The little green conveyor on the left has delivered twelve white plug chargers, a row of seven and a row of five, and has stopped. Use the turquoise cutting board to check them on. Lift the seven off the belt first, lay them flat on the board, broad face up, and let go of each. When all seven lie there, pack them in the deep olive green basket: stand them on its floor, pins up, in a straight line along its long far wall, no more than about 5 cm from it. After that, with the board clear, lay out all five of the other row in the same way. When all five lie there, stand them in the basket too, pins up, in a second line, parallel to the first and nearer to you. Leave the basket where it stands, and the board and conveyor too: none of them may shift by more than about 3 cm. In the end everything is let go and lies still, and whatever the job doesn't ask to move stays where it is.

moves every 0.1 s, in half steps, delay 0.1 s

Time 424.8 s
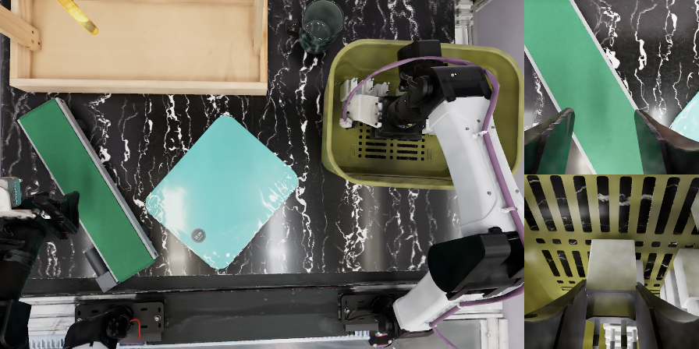C588 R582678281511599497501503600036 L411649243500563578600499500051

R497502525509502502490
R499498525511502502490
R499496523511502502490
R497496523511502502490
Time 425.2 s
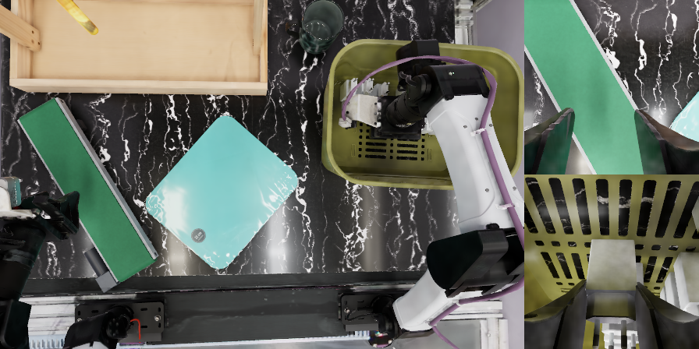C588 R582678281511599497501503600036 L411649243500563578600499500051

R499496523511502502490
R499496523511502502490
R499496523511502502490
R497496523511502502490
R499496523511502502490
R498496519509502502490
R499496515507500503490
R500496508
R500496502
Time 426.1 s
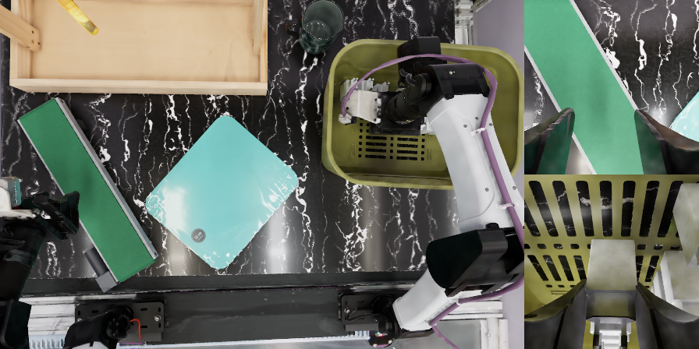C588 R582678285510599501501499600036 L411649243500563578600499500051

R502496498
R501498496
R501498496
R501498496
R501498496
R499498496
R499498496
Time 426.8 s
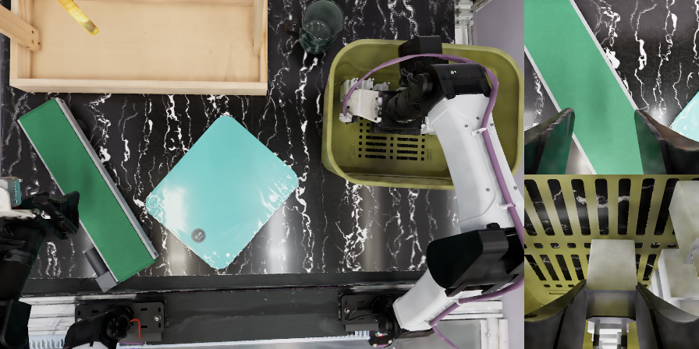C588 R582678285510600501501499600036 L411649243500563578600499500051

R497498497
R497498497
R499498496
R499498496
R499498496
R499498496
hold
R499500496
R499500496500500500517
R500500498500500500517
R500500498500500500514
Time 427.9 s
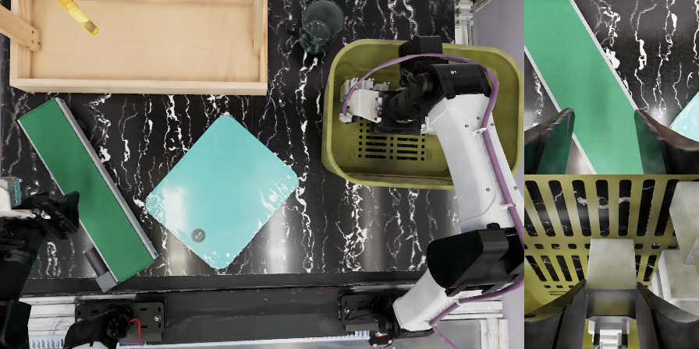C588 R582678284510600501501499600051 L411649243500563578600499500051

hold
hold
hold
hold
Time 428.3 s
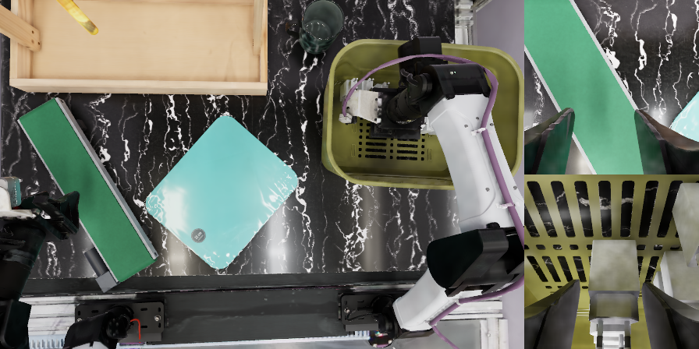C588 R582679284510600500501499600052 L411649243500563578600499500051

R500478502506500501500
R500460502510500500500
R498418502521500502500
R499382506531500501500
R507364503536508504500
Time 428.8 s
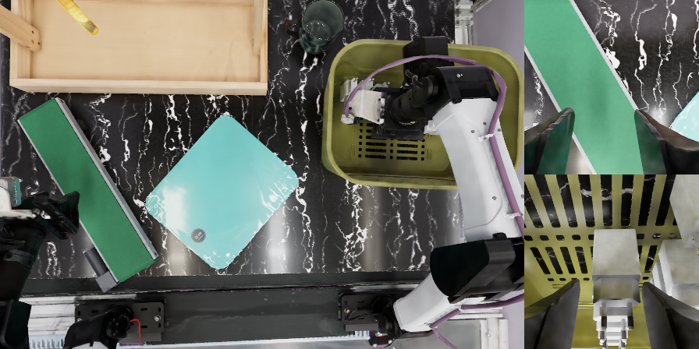C588 R582671284509599507501493600052 L411649243500563578600499500051

R515364501539518508500
R518384498534530513505
R520402498531538518505
R516414499528546523500
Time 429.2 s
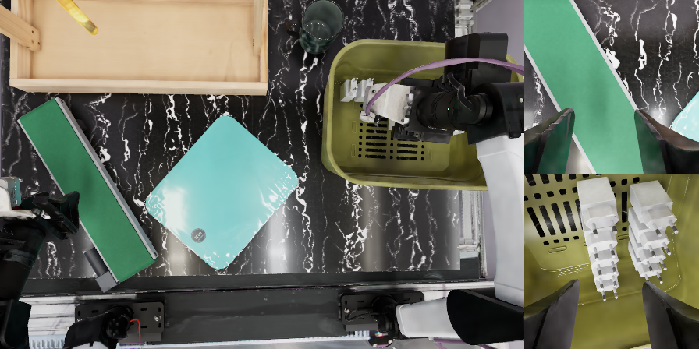C588 R584651283507597524510475596056 L411649243500563578600499500051

R509414502530548524500
R502416502530552526500
R500418498528552527500
R497426497527554529500
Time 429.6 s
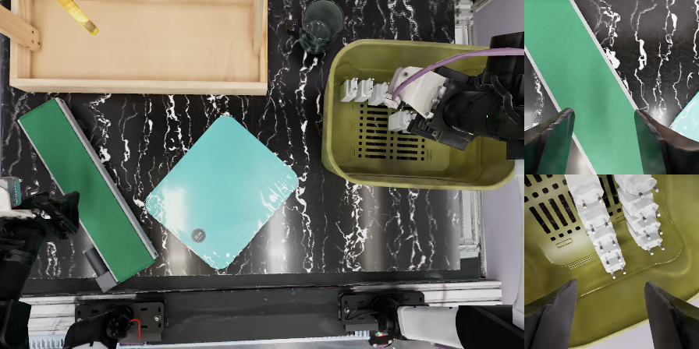C588 R586640283504594534533467588056 L411649243500563578600499500051

R497434497527554529500
R497442495527554531500
R495446495527554531500
R495454495528554533500
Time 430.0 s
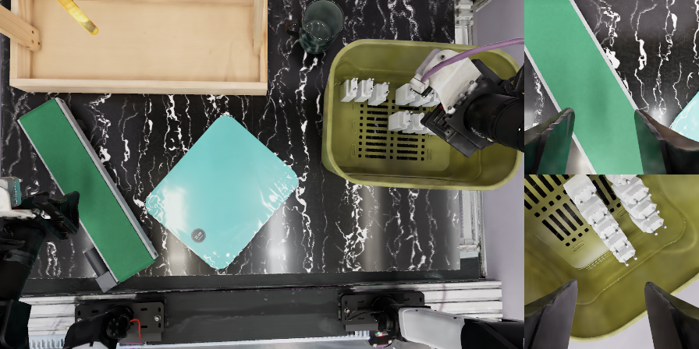C588 R586631280502591542556464575056 L411649243500563578600499500051

R496466499528554533500
R496476501528554535500
R495476505532554534500
R495476507534552535500
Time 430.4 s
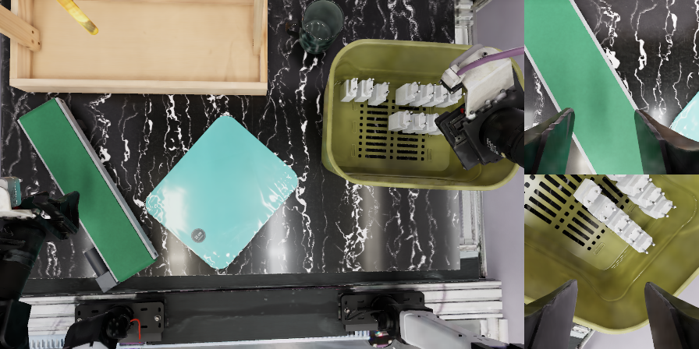C588 R586628274501588548576468557056 L411649243500563578600499500051

R496476509538552535500
R499476513538552535500
R501480514540550534500
R502480520540548534500
